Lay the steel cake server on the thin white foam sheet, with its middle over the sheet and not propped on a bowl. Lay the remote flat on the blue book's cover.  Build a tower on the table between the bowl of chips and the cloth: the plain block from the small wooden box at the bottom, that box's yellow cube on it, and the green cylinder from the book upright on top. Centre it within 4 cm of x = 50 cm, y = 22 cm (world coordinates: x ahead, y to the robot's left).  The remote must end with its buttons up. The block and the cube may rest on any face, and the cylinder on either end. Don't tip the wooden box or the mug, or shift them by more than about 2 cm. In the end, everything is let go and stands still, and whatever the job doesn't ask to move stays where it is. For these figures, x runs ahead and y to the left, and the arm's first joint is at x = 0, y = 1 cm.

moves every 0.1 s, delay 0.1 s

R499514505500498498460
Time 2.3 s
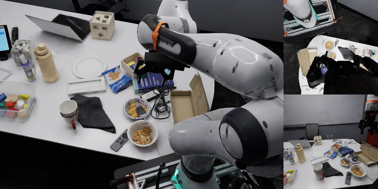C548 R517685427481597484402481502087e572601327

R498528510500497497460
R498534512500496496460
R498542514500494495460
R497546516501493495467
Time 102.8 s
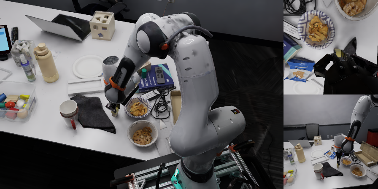C548 R477775467501600500450500413029e530620423

R498501504
R499500503
hold
hold
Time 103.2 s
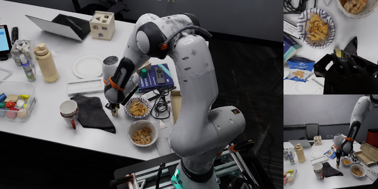C548 R476776468501600500450500413029e530621423

hold
hold
R501499499499500500521
R501499499499500500521
R501499499499500500521
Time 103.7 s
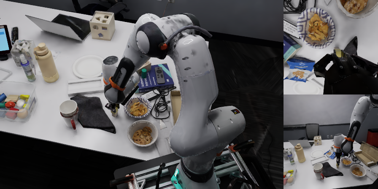C548 R476776468501600500450500413032e530621424

R501499499499500500514
R501499499499500500505
hold
hold
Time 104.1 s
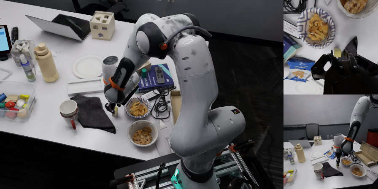C548 R476776468501600500450500414050e530621424

hold
hold
hold
R499499498
hold
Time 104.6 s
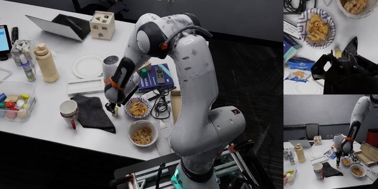C548 R476776468501600500449500414050e530621424

hold
hold
hold
hold
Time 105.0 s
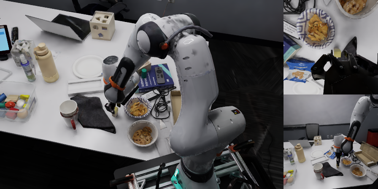C548 R476776467501600499450500414050e530621424

R502482500
R504464500
R514453515
R525448529
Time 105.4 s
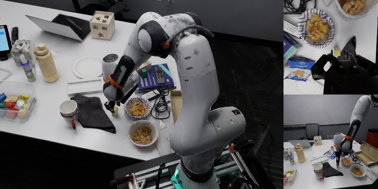C548 R475772468500600498450499414050e532619423

R532458536
R534470538
R529481538
R517490526
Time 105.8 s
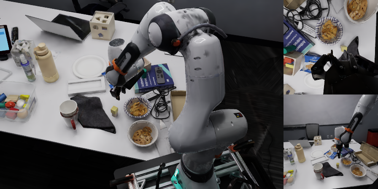C548 R484760480501600499450500414050e539613420

R514493527
R514494530500501500500
R517494536500502500500
R513497530
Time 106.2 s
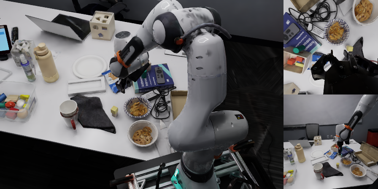C548 R490756488501600499449500414050e543612421

R515500533500504501500
R516503535500505501500
R519503541500507501500
R515504533500505500500
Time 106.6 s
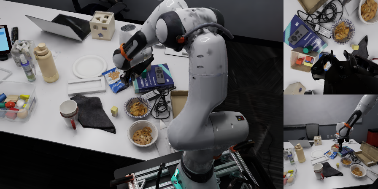C548 R495754497500600499446500416050e545614423

R517506536500507500500
R518508538500509500500
R521508543501510500500
R517509535501508499500
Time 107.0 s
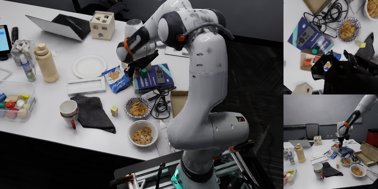C548 R501753507500600499440499420050e547617427

R518510536500510499500
R518511536500512499500
R518511538500513499500
R517511535501512499500
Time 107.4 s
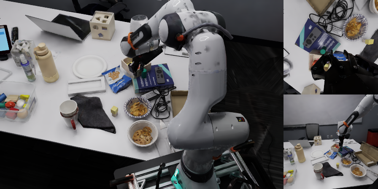C548 R506754516500600499434499425050e549621430

R515512531501512499500
R512512527501511499500
R510511523500510499500
R509510520500508499500
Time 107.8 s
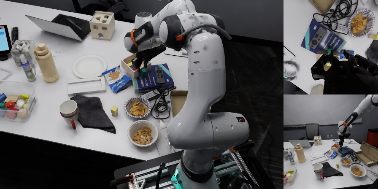C548 R511755524499600499428499431050e550625433

R508509517500507498500
R508509515501507498500
R507509514501507498500
R507509513501507498500
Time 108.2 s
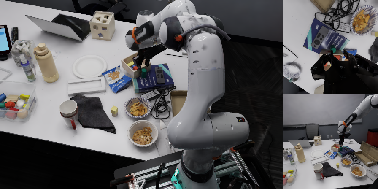C548 R512756528499600499425498434050e550627435

R507508513500507498500
R506508510500506498500
R505508508501505498500
R504508506501504498500
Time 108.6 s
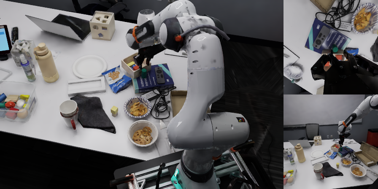C548 R513756530499600499423498436050e550629436

R503508505501504498500
R503507505501504498500
R503507505501504498500
R503507504501503498500
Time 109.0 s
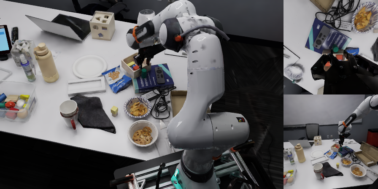C548 R514756531499600499422498437050e550629437

R502505503
R500503502
R499501502
hold
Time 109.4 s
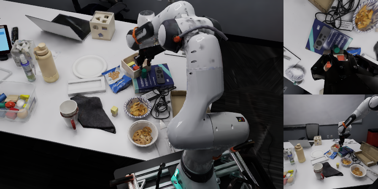C548 R514758531500600499421499439050e549631437

hold
R502500501
hold
hold
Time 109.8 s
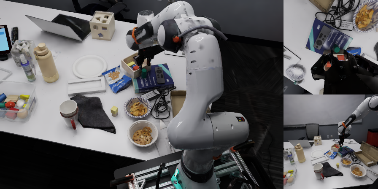C548 R514758532501600499421500439050e549631437

hold
hold
hold
hold
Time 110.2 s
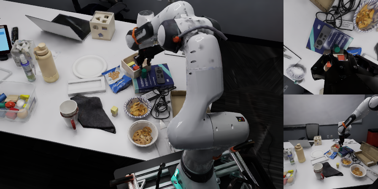C548 R514758532501600500421500439050e549631437

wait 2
R500507499
R500515501
R500514501
R500516501
R500515502
